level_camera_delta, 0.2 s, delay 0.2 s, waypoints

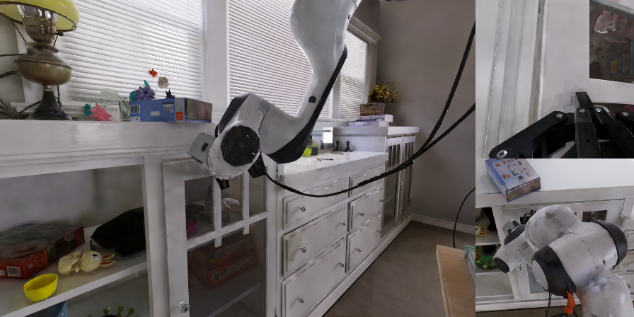R -71 120 715, -22 28 93, 28 94 -22, 0. Camera -28, 0 11 99, 100 1 0

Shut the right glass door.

R489502507502500498501
